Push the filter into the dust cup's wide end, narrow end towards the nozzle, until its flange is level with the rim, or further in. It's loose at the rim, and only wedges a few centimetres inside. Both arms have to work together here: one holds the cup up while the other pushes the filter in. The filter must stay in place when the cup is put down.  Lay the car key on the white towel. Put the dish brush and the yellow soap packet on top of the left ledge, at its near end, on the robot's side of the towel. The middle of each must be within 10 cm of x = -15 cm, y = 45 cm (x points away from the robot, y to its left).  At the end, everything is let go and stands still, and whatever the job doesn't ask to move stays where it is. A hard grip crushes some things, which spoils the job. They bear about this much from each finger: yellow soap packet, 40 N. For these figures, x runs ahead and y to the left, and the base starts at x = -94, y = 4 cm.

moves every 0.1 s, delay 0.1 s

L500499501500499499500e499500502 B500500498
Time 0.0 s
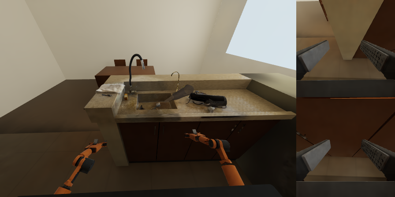C534 R594701394498569572600497506072e603653257 L392705377496565576600502504073e395655237 E500536

L499497504499498497500e496499507
L498493508497496494500e492498515
L497488513496493491500e487496524
L497484516495491489500e484494530
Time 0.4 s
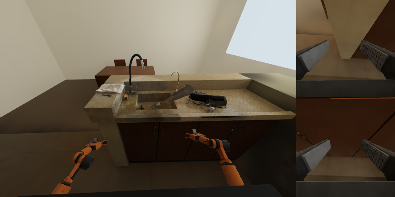C534 R594701394498569572600497506072e603653257 L392703380497567574599495509073e392654242 E500536

L496479517494490488500e481491536
L496474517493488487500e478487541
L496469516491487486500e476483545
L495465512490486486500e474478548
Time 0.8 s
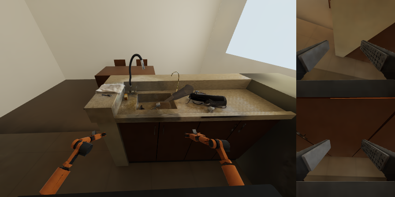C534 R594701394498569572600497506072e603653257 L391694386499575567593476528073e384650257 E500536

L492460508489485487500e472473548
L490457502488484488500e472468548
L487452496487483490500e471463546
L482450488486483493500e471459544
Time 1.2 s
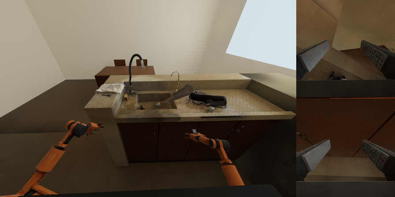C534 R594701394498569572600497506072e603653257 L388677388501585553577465554073e372638276 E500536

L478447483486483495500e472456540
L474446477487481497500e472454535
L470444472488481500500e473452530
L467444467488481503500e475452525
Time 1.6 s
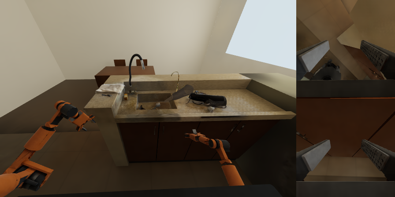C534 R594701394498569572600497506072e603653257 L379655379497594535555473579073e360620291 E500536

L465445464489482504500e477453520
L464447463491483505500e478455515
L465450464492483506500e481458511
L468455466493485507500e484463508
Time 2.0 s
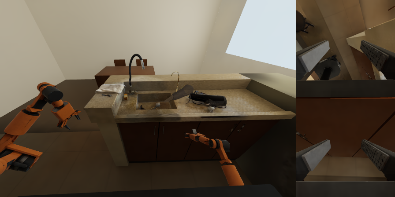C534 R594701394498569572600497506072e603653257 L366633363485597517532488594073e350601299 E500536

L472460469494487507500e486468505
L476467474496490506500e489474502
L482477481498493504500e492482500
L490487489499496503500e495490500
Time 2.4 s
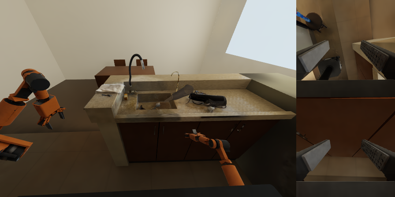C534 R594701394498569572600497506072e603653257 L356617350475597506515498599073e345589301 E500536

L496495496e499496501
hold
hold
hold
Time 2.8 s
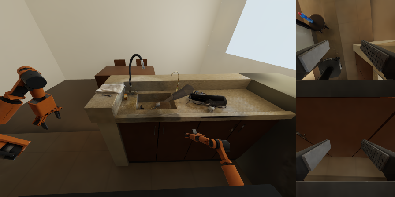C534 R594701394498569572600497506072e603653258 L355615348473596505513498599073e344587301 E500536

hold
R495498501499500501500e498500503
R482493505498502505500e493499511
R465485510496504509500e486497522
R451476513495505512500e479494532
R443468514493507513500e475491538
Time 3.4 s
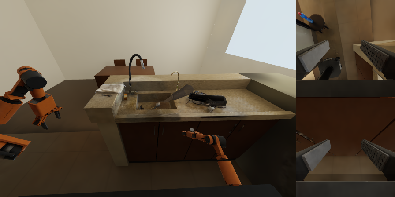C534 R584697396494572569600507501072e599652264 L355615349473596505513498599073e344587301 E500536

R439462511492508513500e472487542
R439456508492508513500e471484542
R444454503492509511500e471482540
R451454500493509509500e473480536
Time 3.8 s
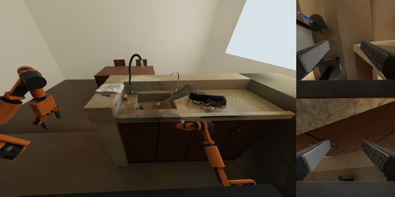C534 R560682399488579560596525486072e588647280 L354615348473596505513498599073e344587301 E500536

R460460498494508507500e477482530
R472469497495506505500e483485522
R483481497498503502500e489491513
R494492499e496497504
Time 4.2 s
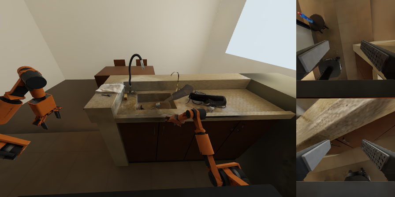C534 R545667398487583555591532473072e579640291 L354615348473596505513498599073e344587301 E500536

R499498500
hold
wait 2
R496499500499501501500e497498502
R485496500498504502500e491494507
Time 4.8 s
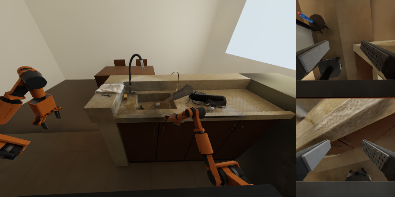C534 R544666397487583555591532473072e577639292 L354615348473596505513498599073e344587301 E500536

R472492500496507503500e483488513
R461487500495509504500e475482518
R455481499495511504500e470477520
R453477497496513503500e468474520
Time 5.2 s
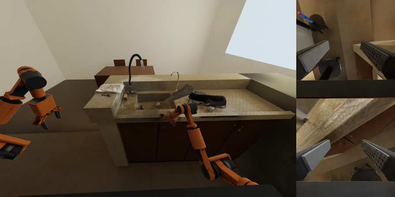C534 R531662396489586551584535459072e569633297 L354615349473596505513498599073e344587301 E500536

R454474496497514501500e467471519
R459473494498514500500e467470516
R465473493500514499500e470472513
R472476494501512499500e475476509
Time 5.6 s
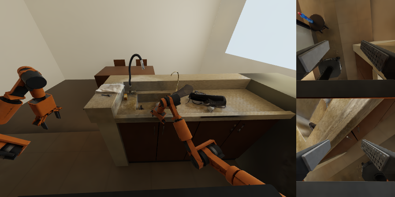C534 R514652394498588548572534440072e556622304 L354615348473596505513498599073e344587301 E500536

R480480495501509499500e481481506
R489487497501506499500e489488503
R496494499e496496501
hold
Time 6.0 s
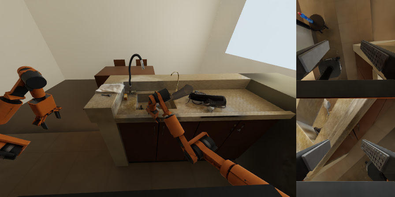C534 R507645392505587549565534432072e549615306 L354615348473596505513498599073e344587301 E500536

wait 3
B504499499
B509497498
B514495498
B517494498
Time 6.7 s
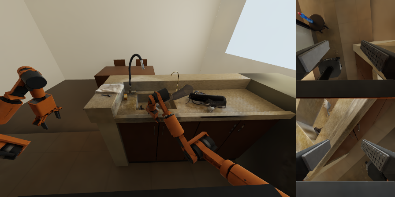C534 R507645392505587549565534432072e549615307 L355615349473596505513498599073e344587301 E500536

B518493498
B519493497
B519493497
B519493497
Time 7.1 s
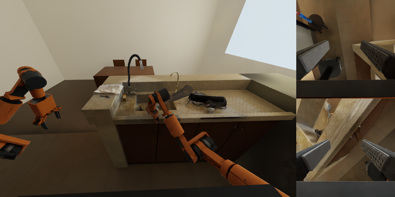C535 R502643391505587549566534433072e546612306 L351612346473596505512498599073e341584298 E500536

B519492497
B519492497
B518492497
B519493497
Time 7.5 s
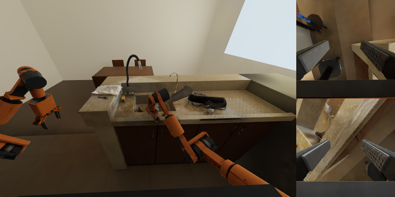C534 R512647388506587549564534432072e553616302 L359616346473596505514498599073e348588299 E500536

B518493498
B519493498
B519493497
B519493497
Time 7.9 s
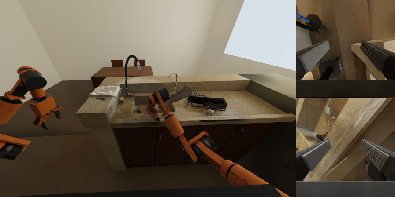C534 R509644392505587549565534432072e551613307 L356613349473596505513498599073e346586301 E500536

B519492497
B519492497
B518492498
B519493497
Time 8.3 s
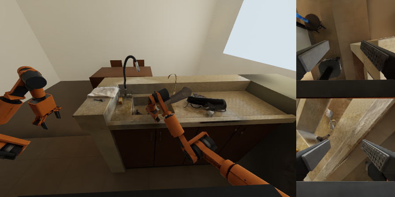C534 R506641397505587549565534432072e549610312 L354610353473596505513498599073e344583306 E500536

B518493497
B519493497
B519493497
B519493498
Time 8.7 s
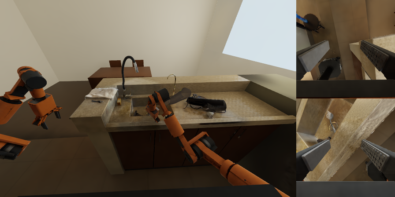C534 R508643392505587549565534432072e550612307 L356612349473596505513498599073e345585302 E500536

B519493498
B518493498
B518492497
B518492497
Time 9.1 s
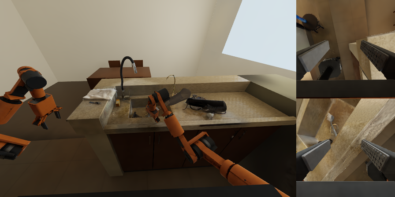C535 R504644387506587549564534431072e545613301 L351613346473596505514498599073e340585299 E500536

B519492497
B519493497
B519493498
B519493498
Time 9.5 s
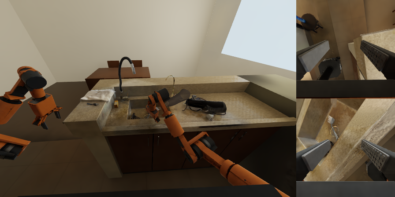C535 R512647394505587549565534432072e554617309 L359617352473596505513498599073e349589304 E500536

B519493497
B519493497
B519492497
B518492497
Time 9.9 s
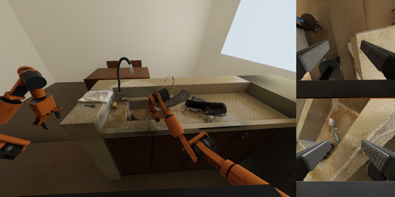C534 R508644392505587549565534432072e550613306 L356613349473596505513498599073e345585302 E500536

B518492497
B518493497
B519493498
B519493498
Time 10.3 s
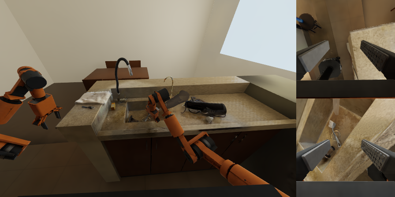C534 R510645389505587549566534433072e553615304 L358615343473596505511498599073e348587295 E500536

B519493498
B519493497
B519493497
B518492497
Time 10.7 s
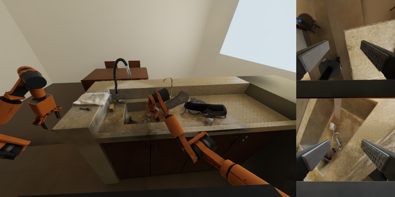C534 R509644389505587549565534432072e551613303 L356613346473596505513498599073e346585298 E500536

B518492497
B519492497
B519493497
B519493498
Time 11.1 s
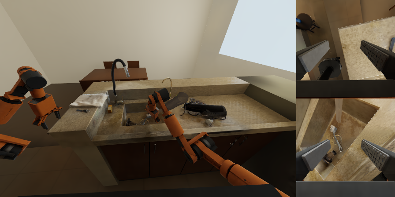C534 R509643394506587549564534432072e551612308 L356612352473596505513498599073e346584304 E500536

B519493497
B519493497
B519493497
B519493498
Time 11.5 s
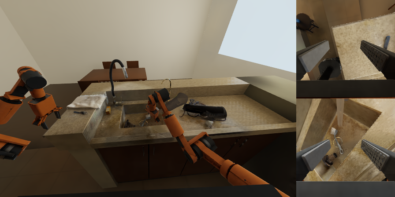C534 R507642390505587549565534432072e548612305 L354612348473596505513498599073e343584300 E500536

B519492498
B518492497
B518492497
B518493497
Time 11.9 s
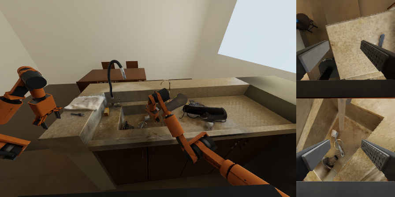C535 R507645391505587549565534432072e549614306 L355614348473596505513498599073e344586301 E500536

B519493497
B519493497
B519493498
B519493498
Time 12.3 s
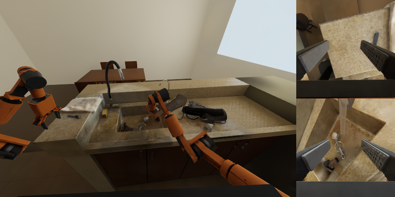C533 R509642394505587549566534433072e552611309 L357611349473596505512498599073e347583301 E500536

B519493497
B519493497
B519492497
B518492497
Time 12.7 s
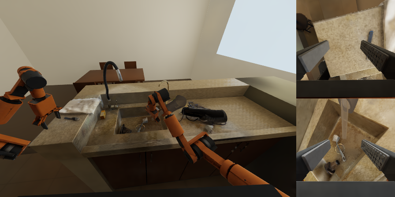C534 R508643391506587549565534432072e550613306 L355613349473596505513498599073e344585301 E500536

B518492497
B518493498
B519493498
B519493498
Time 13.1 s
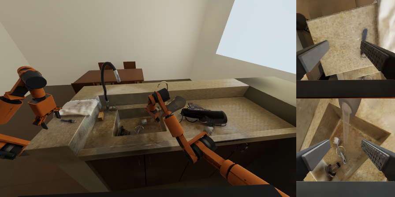C534 R509640393505587549565534432072e551610308 L357610350473596505513498599073e346582302 E500536

B519493497
B519493497
B519493497
B519493497
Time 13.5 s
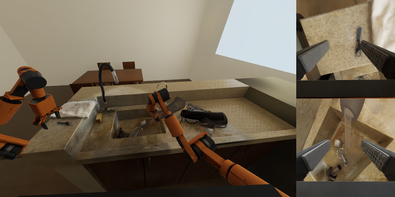C534 R511643393505587549565534432072e553612308 L359612349473596505512498599073e348585301 E500536

B514494498
B509496499
B505497499
hold
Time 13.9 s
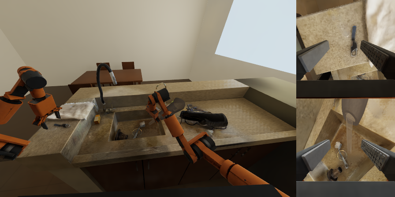C534 R508644392505587549565534432072e550613306 L355613348473596505512498599073e345585300 E500536

hold
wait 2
L502506504499500500493
L505512509499500500493
L506514511500500500485
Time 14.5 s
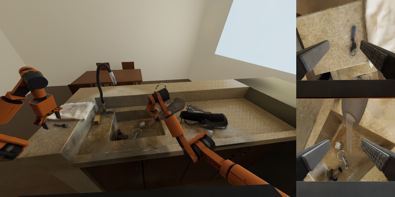C534 R508644392505587549565534432072e550613306 L355614349473596504512499599069e345586300 E500536

L506514511500500500491
L507515511500500500486
L507515511500501499492e502502501
L504513508500501500492e500502499
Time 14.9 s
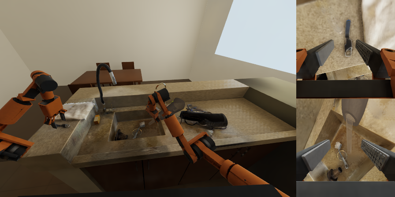C534 R508644392505587549565534432072e550613306 L358620354473596505512499599051e347587301 E500536

L501511505
L499511502
L498510501
L498506500500500499460
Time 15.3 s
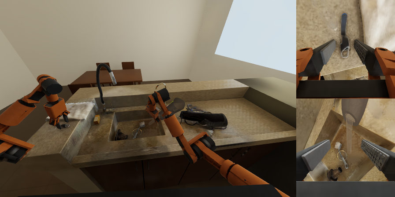C534 R508644392505587549565534432072e550613306 L359625356473596505513499599047e347589301 E500536

L499502500500500500460
L500500500500500500466
L501500500500500500478
L500500500500500500478
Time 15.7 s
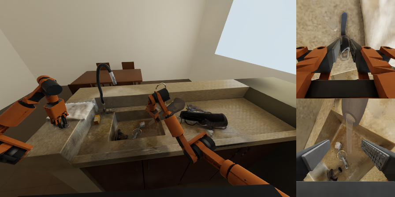C534 R508644392505587549565534432072e550613306 L358626356473596505513499599024e347589300 E500536

L500500500500499500478
L500493500
L500485500
L500481500
L500479501
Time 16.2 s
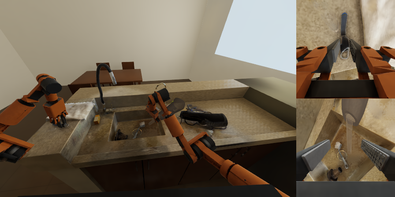C534 R508644392505587549565534432072e550613306 L358623356473596504512499599024e347588301 E500536

L500481500
L501483500
L500490500
L500496500
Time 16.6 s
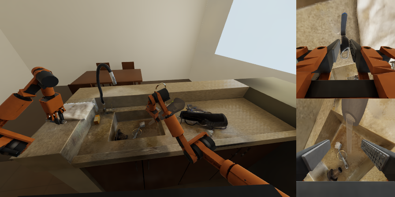C534 R508644392505587549565534432072e550613306 L358616356473596504512499599024e348583304 E500536

hold
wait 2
L500500504e502500502
L499499516501500499490e508499506
L498498529502499498490e514498511
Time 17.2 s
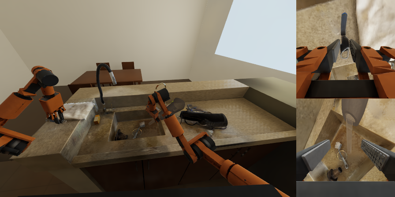C534 R508644392505587549565534432072e550613306 L358615357473596504512500599024e349583305 E500536

L496497539503498498490e521496516
L494497542e525494518
L493498540e528492519
L493500535500500501490e528492518
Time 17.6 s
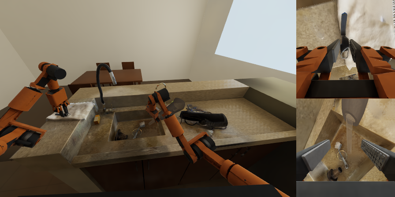C534 R508644392505587549565534432072e550613306 L355615373475597506511497599024e357581311 E500536

L494502528499501502490e526492515
L495502519498501502490e520492512
L498501511e513494507
L500500505e505498503
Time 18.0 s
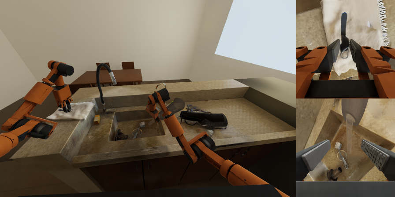C534 R508644392505587549565534432072e550613306 L352615383473596504512499599024e366578317 E500536

hold
hold
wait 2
L500507500
L500513500
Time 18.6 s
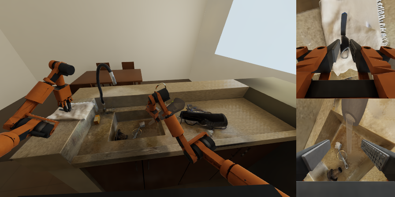C534 R508644392505587549565534432072e550613306 L352615384473596505512499599024e367578318 E500536

L500513500
L500511500
L500510500
L500509500
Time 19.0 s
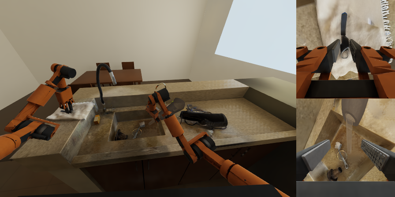C534 R508644392505587549565534432072e550613306 L352620384473596505513499599024e367581317 E500536

L500504500500501500519
L500501500500501500519
L500500500500500500517
L500500500500500500506
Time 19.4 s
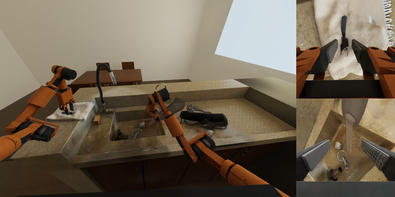C534 R508644392505587549565534432072e550613306 L352621384473596505513498599038e367582316 E500536

hold
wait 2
L501492499
L502483499
L503481500
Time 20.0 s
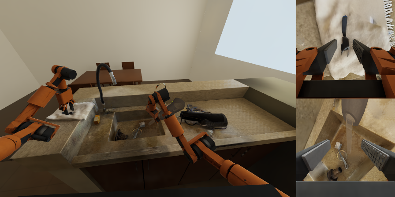C534 R508644392505587549565534432072e550613306 L352620384473596505513499599040e367581317 E500536

L503481500
L503486500500500500483
L502491500500500500483e507495504
L501493500500500500466
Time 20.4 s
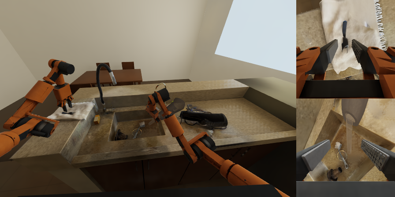C534 R508644392505587549565534432072e550613306 L353613384473596505513499599028e368577318 E500536

L501494500500500500480
L501496500500500500490
hold
hold
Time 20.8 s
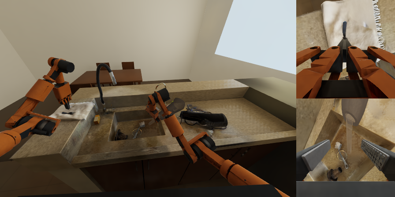C534 R508644392505587549565534432072e550613306 L353611384473596505513499599000e370576319 E500536

hold
L503500502499503501500e504500502
L513501505498509504500e514503505
L527502509496517508500e526508508
L539502512494523510500e537510510
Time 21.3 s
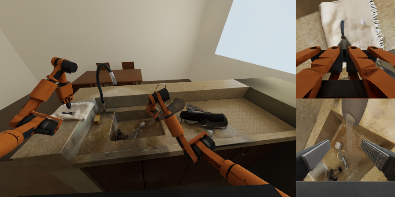C534 R508644392505587549565534432072e550613306 L357611385469595506523502597000e374577320 E500536

L548500513494527512500e544512510
L553496512494529513500e547513508
L553495510494527512500e547511505
L549493507495523511500e542509503
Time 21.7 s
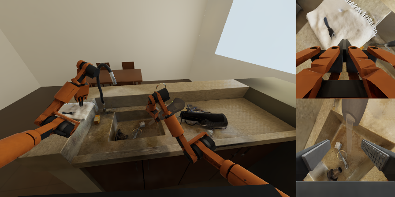C534 R508644392505587549565534432072e550613306 L376610391456589512558518580000e391581325 E500536

L540493504497518509500e533507501
L525495502498511505500e520504500
L509498501499504502500e508501500
hold
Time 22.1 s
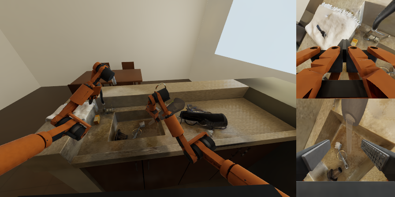C534 R508644392505587549565534432072e550613306 L390607393450585518572528564000e403584326 E500536

hold
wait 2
L500511501499502501500e500509497
L499536504498508503500e499530490
L499562505497515506500e498553481
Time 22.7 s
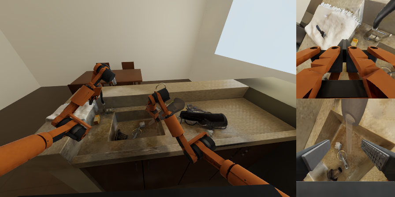C534 R508644392505587549565534432072e550613306 L390611394450584519573530561000e403587324 E500536

L499575501495518508500e498563473
L500569496495517508500e498557471
L501546494497511505500e498538478
L500520497499505502500e499516490
